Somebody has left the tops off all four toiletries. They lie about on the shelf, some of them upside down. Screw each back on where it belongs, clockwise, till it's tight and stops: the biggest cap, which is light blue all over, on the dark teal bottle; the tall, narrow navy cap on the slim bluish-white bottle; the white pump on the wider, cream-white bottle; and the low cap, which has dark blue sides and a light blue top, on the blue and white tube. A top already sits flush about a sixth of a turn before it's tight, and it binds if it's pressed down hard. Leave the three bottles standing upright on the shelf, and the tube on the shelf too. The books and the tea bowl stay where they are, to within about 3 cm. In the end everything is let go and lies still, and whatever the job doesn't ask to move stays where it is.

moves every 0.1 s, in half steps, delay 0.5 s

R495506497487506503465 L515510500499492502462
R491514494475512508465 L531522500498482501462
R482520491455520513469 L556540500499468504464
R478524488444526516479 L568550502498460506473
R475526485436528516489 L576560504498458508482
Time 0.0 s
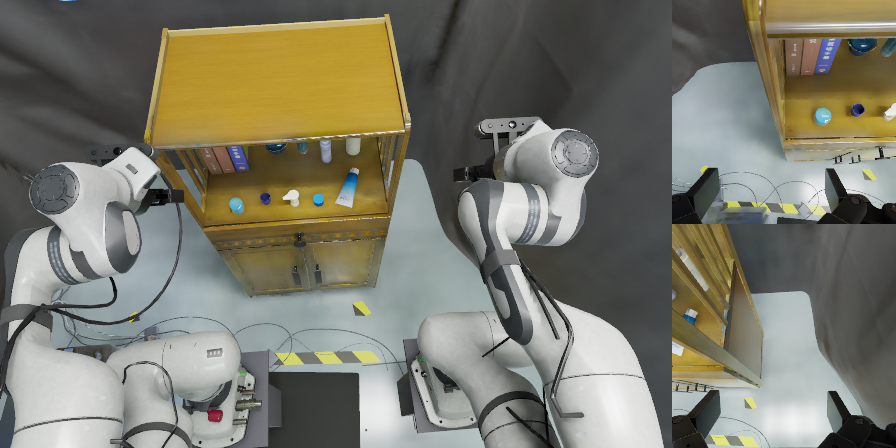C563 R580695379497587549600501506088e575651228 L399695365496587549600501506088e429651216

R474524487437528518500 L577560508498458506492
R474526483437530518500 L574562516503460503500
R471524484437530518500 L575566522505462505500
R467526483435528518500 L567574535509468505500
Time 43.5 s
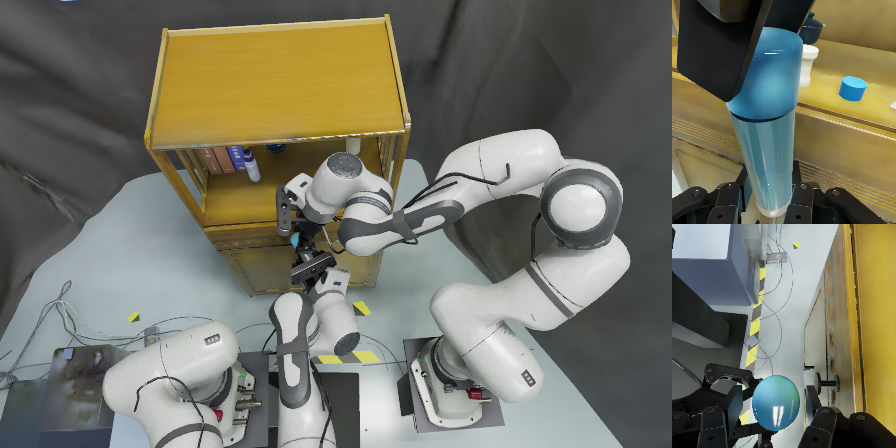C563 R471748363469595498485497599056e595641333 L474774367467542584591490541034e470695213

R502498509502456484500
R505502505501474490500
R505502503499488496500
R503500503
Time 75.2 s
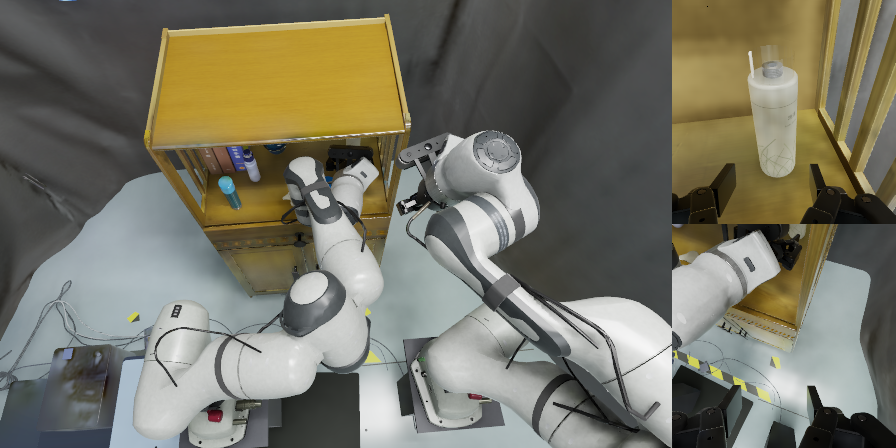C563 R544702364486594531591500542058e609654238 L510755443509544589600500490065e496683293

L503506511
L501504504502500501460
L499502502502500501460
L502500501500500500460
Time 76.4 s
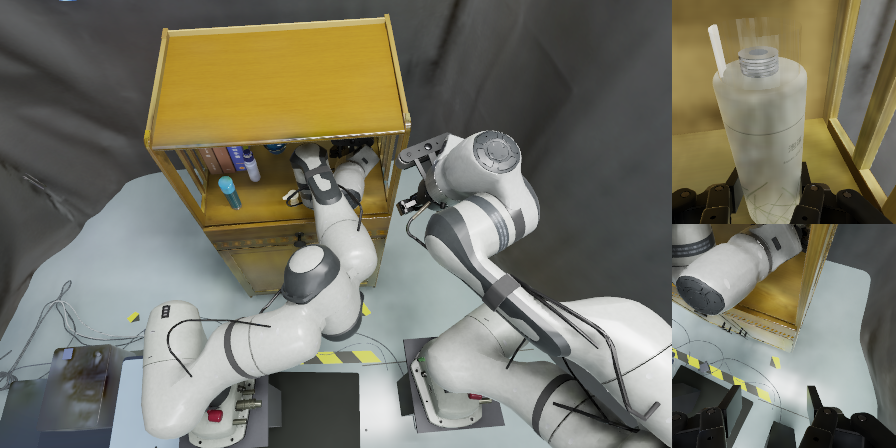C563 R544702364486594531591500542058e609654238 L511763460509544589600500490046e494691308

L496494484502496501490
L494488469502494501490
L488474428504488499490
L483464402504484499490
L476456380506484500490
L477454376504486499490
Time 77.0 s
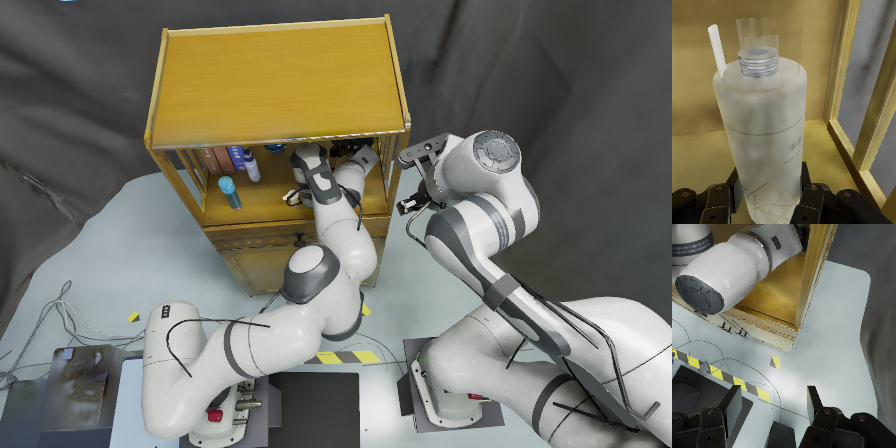C563 R544702364486594531591500542058e609654238 L511763459508544589600500491046e495690304

L474456379504492499490
L472458381502496499490
R494506509503500495514 L464470379499494496490
R485512517505500489514 L454486376498492493490
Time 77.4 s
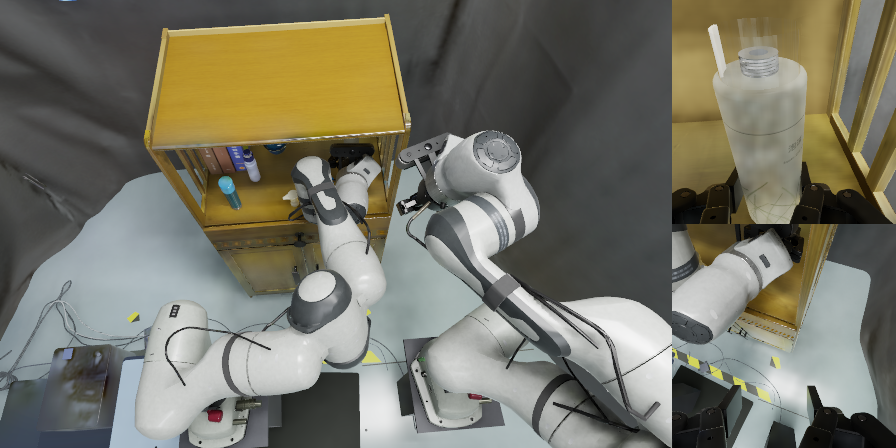C563 R544702364486594531591500542058e609654238 L509758445502542591600500498046e498688291

R464528542512498476511 L441506381497486495490
R447540558519496468500 L433516385497482495490
R428552570526496465500 L434536389497478497490
R421558570528496466500 L440548391496480499490
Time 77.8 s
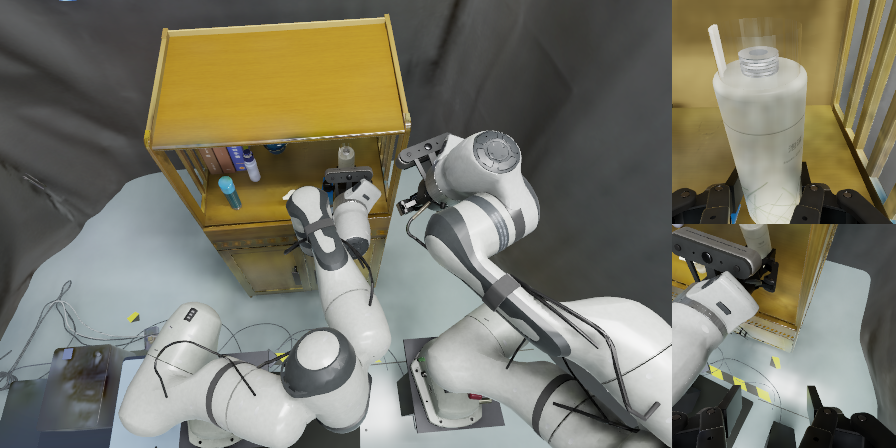C563 R544702364486594531591499542060e609652239 L504749421497540592600498504046e497683264

R414564566527494476500 L443566394498482501490
R407570562527494484500 L451574398499484504490
R404572549527492499500 L461580405500486506490
R405576539527492509500 L470582411500486506490
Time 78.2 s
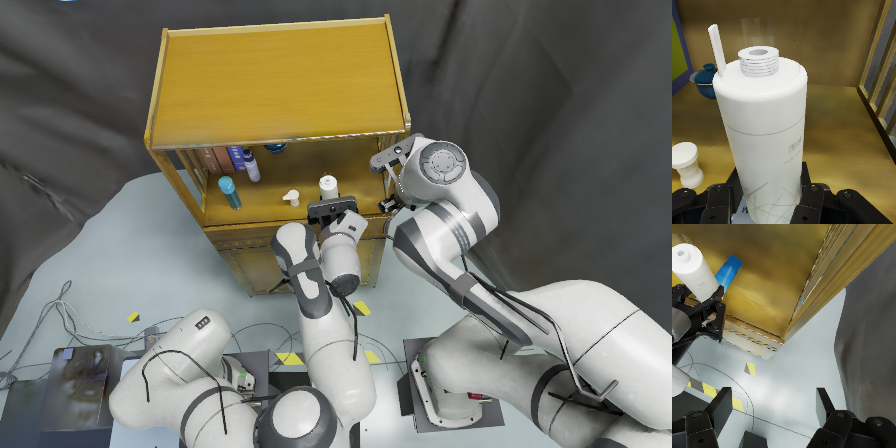C563 R536709372502591541588479543072e600643246 L492752397489543590599494515046e488679241

R408568527520490520500 L479560440500492506490
R415562525515490523500 L486540465501494504490e479530472
R420546520508492523500 L496514491e495522488
R425540517506494522500e449494573 L499506498
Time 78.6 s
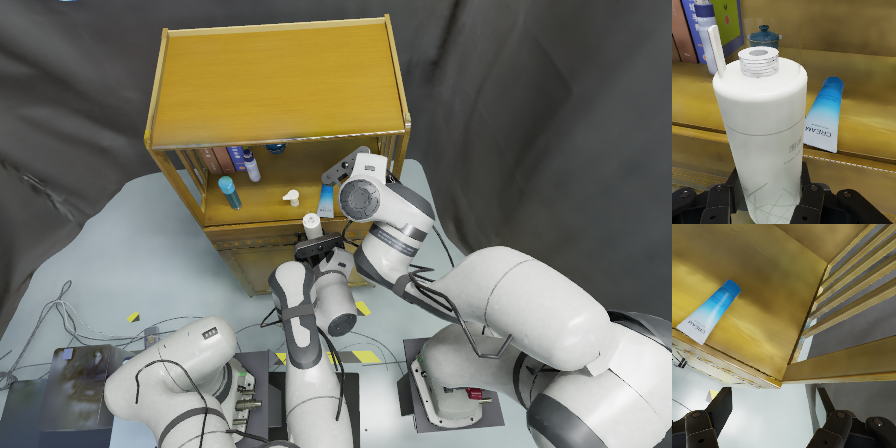C563 R516724385512580559581458540072e577630261 L480768372476545586596497529046e476683222

R432528513503494521500e470496573
R436524514500494523500
R435524512498494524500
R431522511498494524500
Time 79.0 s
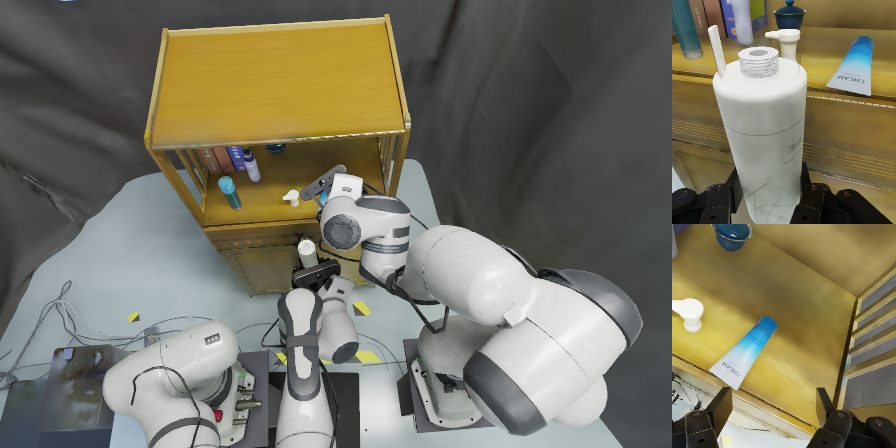C563 R498737389497573568584466541072e562626273 L476777363470544584594500534046e470687215

R427520511495494528500
R426518513492494529500
R444512510494496523500
R461506506496498514500
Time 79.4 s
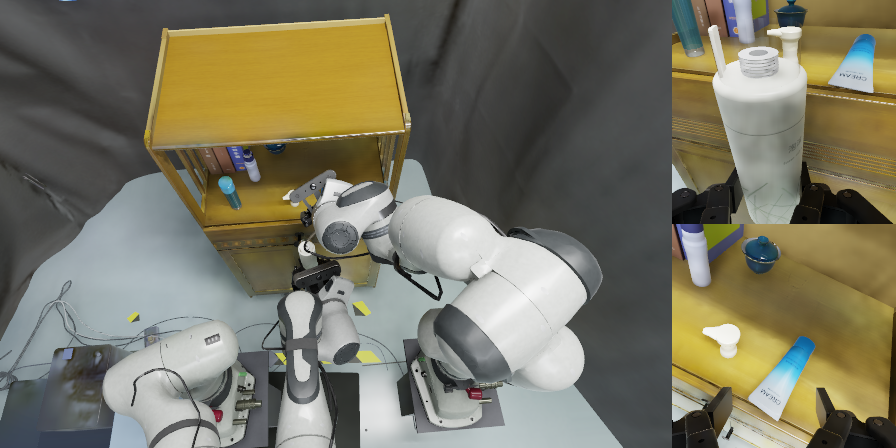C563 R487742391485572568587477543072e556626286 L476777363470544585594500533046e470688214

R482500499
R490500497
hold
hold
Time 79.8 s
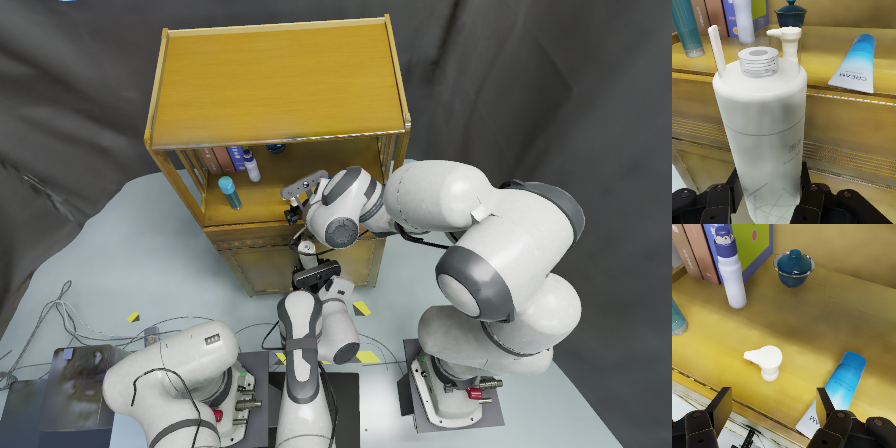C563 R474746393469571564588496547072e558626304 L476777363470544585594500533046e470688214

hold
hold
hold
hold
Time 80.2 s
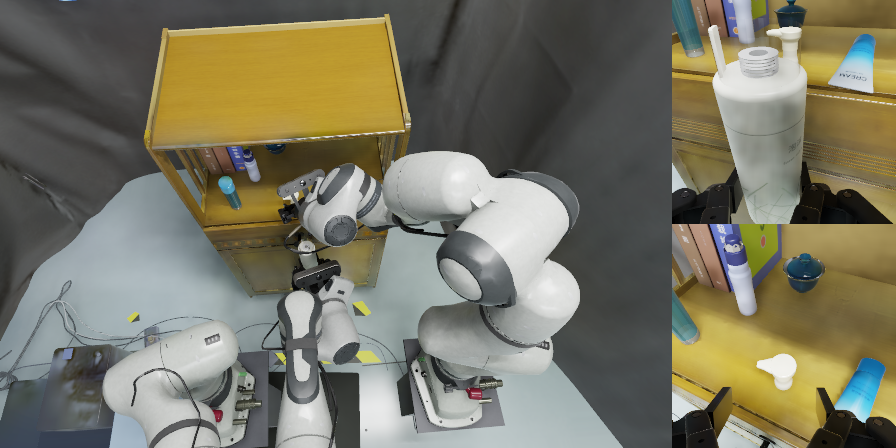C563 R471746393466570563588499547072e559627309 L476777363470544585594500533046e470688214

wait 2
R493510511500504500500
R488522524500506500500
R477546541500506500500
R473558553500506500500
R474552549
R478538537
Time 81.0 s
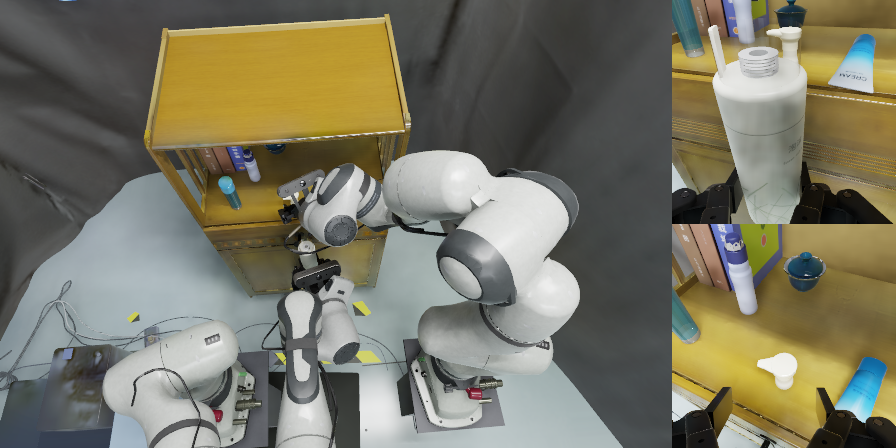C563 R470747394467570563588500547072e560629313 L476777363470544585594500533046e470688214

R488516522
R493510512
R499504504500500500460
R498498501500500500460
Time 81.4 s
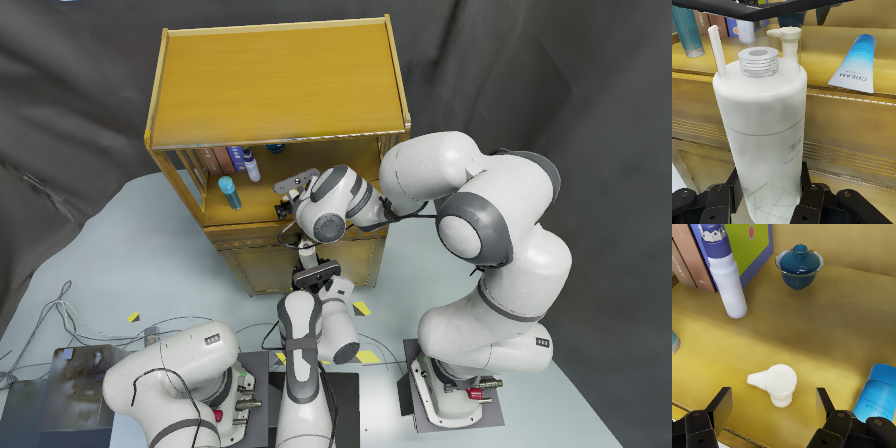C563 R466756402469570565590500543072e561633325 L476777363470544585594500533046e470688214

R500498500500500500460
R500498500500500500460
R500498500500500500460
R500498500500500500460
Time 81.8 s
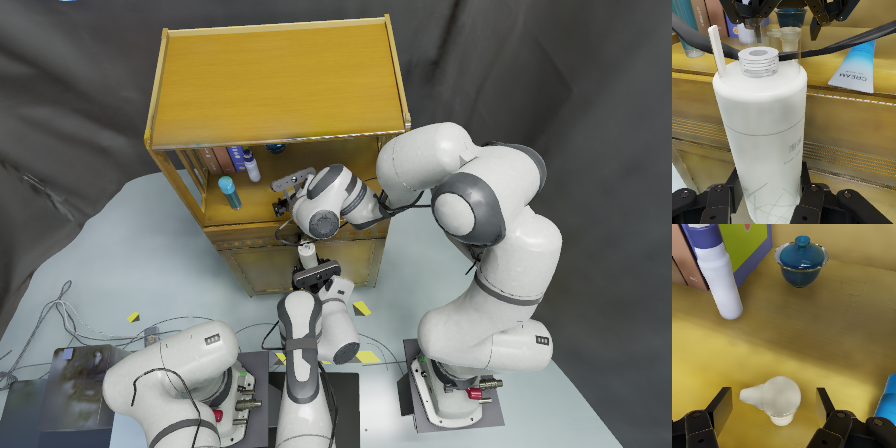C563 R464761406469570565590500543069e561638334 L476777363470544585594500533046e470688214

R500500500500500500460
hold
hold
hold
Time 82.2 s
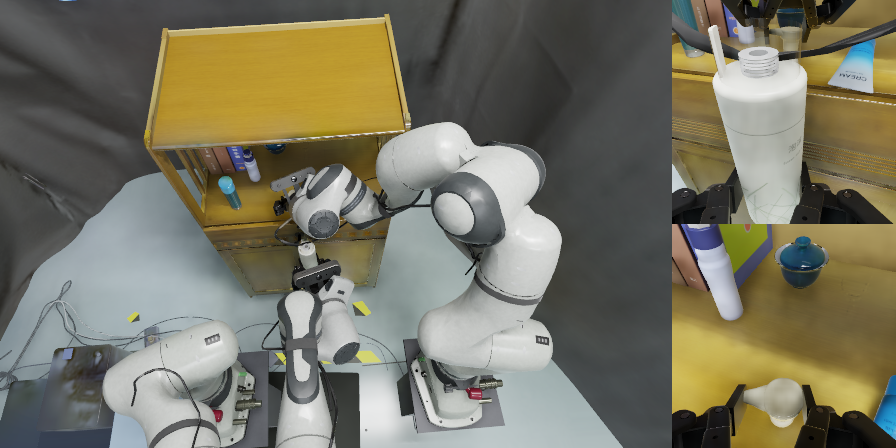C563 R464760406469570565590500543050e561638334 L476777363470544585594500533046e470688214

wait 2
R504490486503500495490
R505478472507502489490
R512452441514504477490
R515434421518502470490
R522426417513494466490
R524428426509488467490
R522440450497478472490
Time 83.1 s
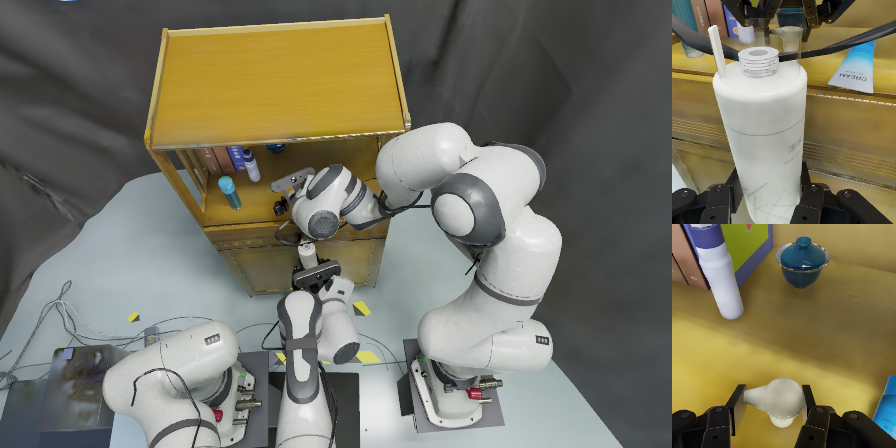C563 R464760405471570566590498543050e560637331 L476777363470544585594500533046e470688214

R519448461490472477490
R515460481484472483490
R513470491483474487490
R508480486484474490490
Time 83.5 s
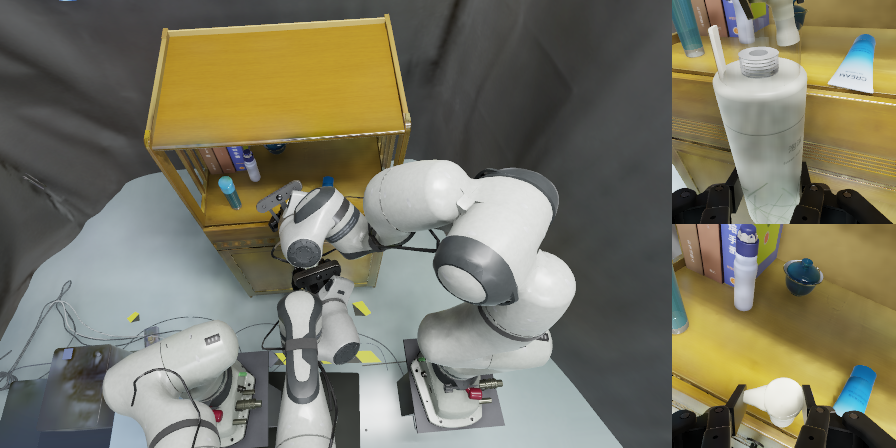C563 R467745389484567573584471545050e556627304 L476777363470544585594500533046e470688214

R507482488486474492490
R508482486486474492490
R507484483486474492490
R506488479486472492490
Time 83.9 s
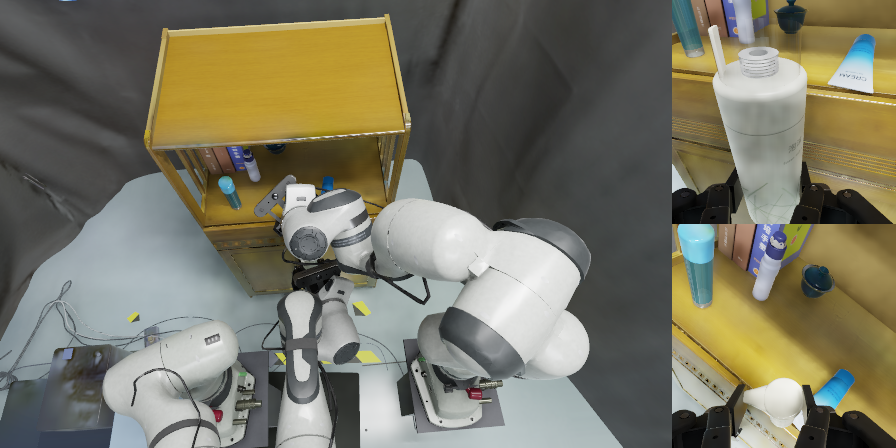C563 R470736384480575563569465563050e557625286 L476777363470544585594500533046e470688214

R506488477485470494490
R506494469481464493490
R504496462481460493490
R501502449480454497490
